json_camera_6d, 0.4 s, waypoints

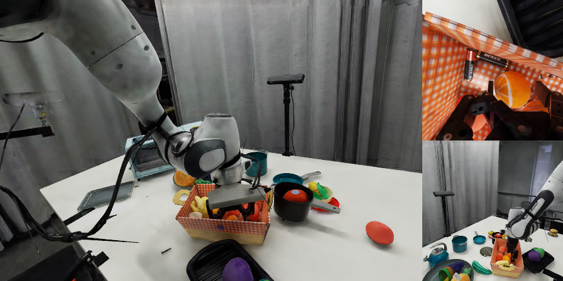R 67 259 600, 14 94 33, -99 15 -3, 68. Camera 471, -15 -94 -31
{"arm": {"position": [0.067, 0.259, 0.600], "rotation": [0.081, 0.317, -0.945, -0.987, 0.155, -0.033], "gripper": 0.068}}

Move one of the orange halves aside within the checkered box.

{"arm": {"position": [0.071, 0.260, 0.599], "rotation": [0.097, 0.305, -0.947, -0.983, 0.179, -0.043], "gripper": 0.024}}
